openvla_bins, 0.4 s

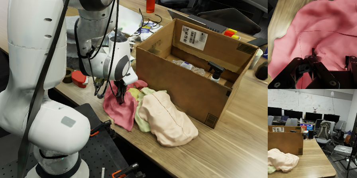R -55 49 1065, 1 71 71, 18 -70 69, 50. Camera 845, 0 -70 -71

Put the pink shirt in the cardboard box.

122 105 104 128 128 128 31
